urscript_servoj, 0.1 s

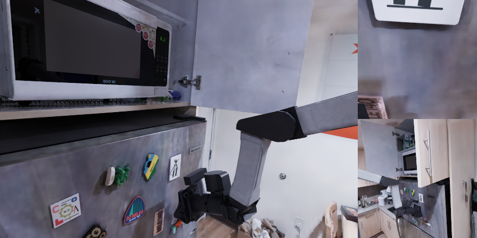R joints -10 205 119 65 -8 -4, 545 -72 -368, 94 -2 -35, -1 -100 2, 37. Camera 179 420 69, 62 -77 -17, -77 -63 6
servoj([-0.1696, 3.5707, 2.0734, 1.1322, -0.1395, -0.0766])
rq_move(127)

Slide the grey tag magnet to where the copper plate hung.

servoj([-0.1628, 3.5978, 2.0782, 1.1420, -0.0971, -0.1160])
rq_move(162)
